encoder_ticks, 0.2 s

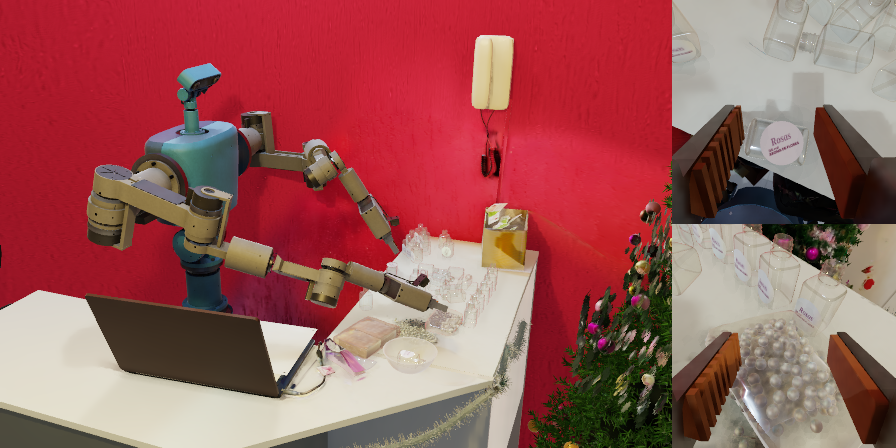R joints -15 88 -15 141 24 -74, 733 -150 53, 72 52 -46, 65 -74 17, 40. L joints -5 108 -43 -62 86 -85, 552 107 81, 51 16 -84, 38 -92 6, 31. Camera 1028 -1679 821, -32 88 -34, 94 34 0
1874,3055,1875,3657,2319,1202,40,1995,3274,1555,1338,3022,1077,31

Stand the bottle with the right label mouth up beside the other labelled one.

1874,3055,1875,3657,2319,1202,38,1950,3218,1558,1188,3000,988,31
